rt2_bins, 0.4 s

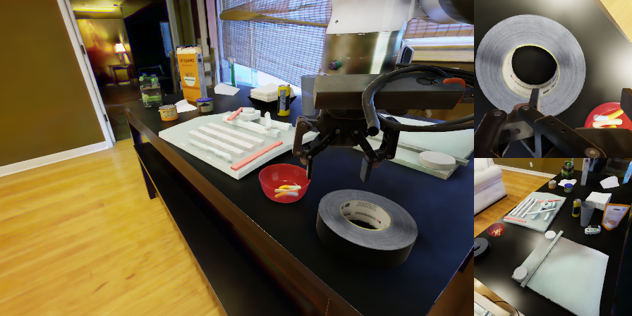R 343 176 121, 1 0 -100, 76 64 1, 83. Camera 180 503 337, 71 -53 -46, -62 -78 -6

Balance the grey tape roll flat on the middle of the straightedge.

0 129 129 99 128 128 128 15
